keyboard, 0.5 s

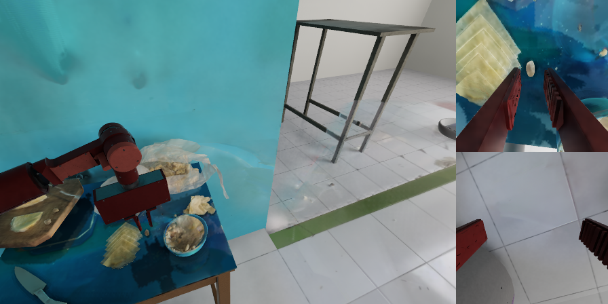R 380 993 53, -3 97 23, 100 3 1, 92. L -241 518 388, -3 100 4, 87 1 49, 21. Base. Camera 567, 0 57 82, 100 1 0

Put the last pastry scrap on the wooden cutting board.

L> a4 f24 w1
